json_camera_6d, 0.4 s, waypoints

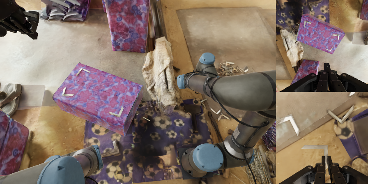R 385 -37 1163, 3 49 87, -43 80 -43, 9. L -306 -168 482, 3 19 98, -100 4 3, 0. Camera 1069, -1 -49 -87
{"right": {"position": [0.385, -0.037, 1.163], "rotation": [0.901, 0.362, -0.237, -0.432, 0.795, -0.426], "gripper": 0.009}, "left": {"position": [-0.306, -0.168, 0.482], "rotation": [0.030, 0.980, -0.196, -0.999, 0.036, 0.027], "gripper": 0.000}}

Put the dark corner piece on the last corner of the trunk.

{"right": {"position": [0.284, -0.089, 1.028], "rotation": [0.996, 0.071, -0.059, -0.090, 0.874, -0.478], "gripper": 0.000}, "left": {"position": [-0.306, -0.168, 0.482], "rotation": [0.028, 0.981, -0.191, -0.999, 0.033, 0.026], "gripper": 0.000}}
